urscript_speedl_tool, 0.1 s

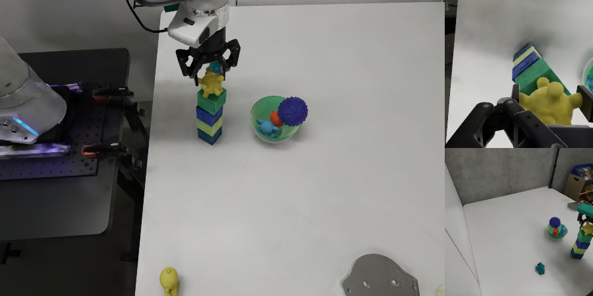R -32 546 476, -1 100 -3, 97 2 25, 65. Camera 789, 0 89 46, 100 0 0

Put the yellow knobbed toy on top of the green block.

speedl(in_tool([0.000, 0.000, 0.000, 0.00, 0.00, 0.00]), a=5)
rq_move(181)
